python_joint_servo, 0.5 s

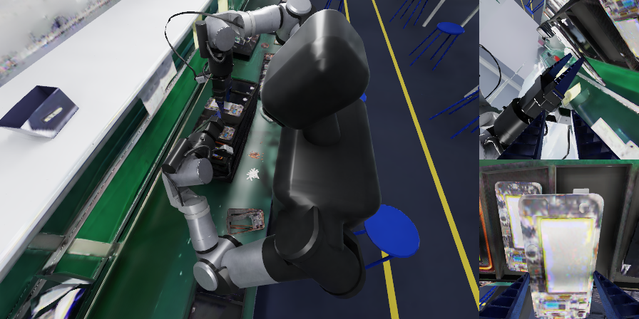R joints -94 -94 72 -107 -112 87 -49, 332 -306 316, 5 8 -100, -6 -100 -8, 74. L joints -46 22 -24 -116 79 59 -110, 322 -167 394, 1 -97 -25, 70 19 -69, 32. Camera 127 285 884, 12 -50 -86, -97 -23 0
right.servo_j([-1.637, -1.639, 1.263, -1.875, -1.949, 1.519, -0.855])
right.gripper.move(0.074)
left.servo_j([-0.804, 0.386, -0.415, -2.019, 1.387, 1.029, -1.920])
left.gripper.move(0.032)

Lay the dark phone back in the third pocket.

right.servo_j([-1.564, -1.536, 1.344, -1.752, -1.823, 1.494, -0.889])
right.gripper.move(0.034)
left.servo_j([-0.823, 0.414, -0.434, -1.983, 1.455, 1.004, -1.366])
